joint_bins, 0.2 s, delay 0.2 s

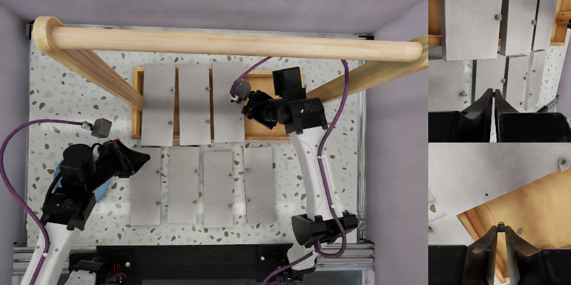R joints 9 131 125 -72 -22 -53, 461 -191 114, 13 41 -90, 91 -42 -6, 9. L joints -11 87 59 -20 27 -37, 349 135 143, 49 -57 -66, 7 -73 68, 5. Camera 378 -20 900, 1 -6 -100, -2 -100 5

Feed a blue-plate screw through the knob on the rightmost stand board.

132 126 122 132 128 128 12 121 146 138 148 142 155 0
